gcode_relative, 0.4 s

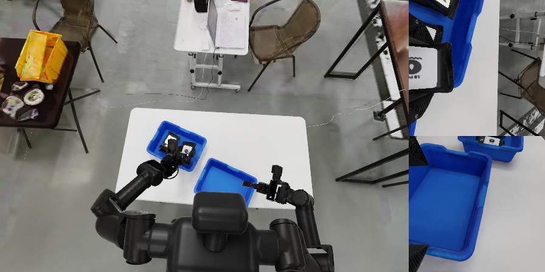R 291 -200 161, 26 50 -83, -11 -84 -54, 104. L 480 143 160, 65 -36 -67, -26 -93 25, 64. Camera 23 33 1507, 37 2 -93, 6 -100 1

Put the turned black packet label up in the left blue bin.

T1 G91 G1 X-5.6 Y-49.4 Z-27.8 A-19.0 B0.1 C-10.8 S103.8
T2 G91 G1 X40.0 Y17.3 Z-63.4 A15.4 B6.7 C-5.4 S22.8
